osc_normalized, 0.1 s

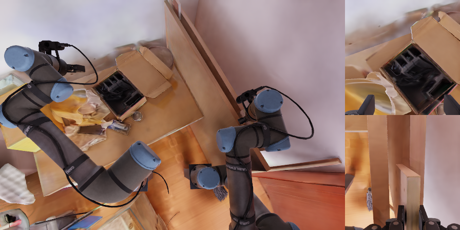R 284 -406 1235, 11 -27 -96, 37 -88 29, 20. L 539 449 1294, 46 1 -89, 0 -100 -1, 87. Camera 70 -1 1995, 30 -3 -95, -4 -100 2

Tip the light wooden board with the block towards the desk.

[-0.012, 0.027, -0.006, 0.000, 0.000, 0.000, 0.99, 0.000, 0.000, 0.000, 0.000, 0.000, 0.000, -0.99]
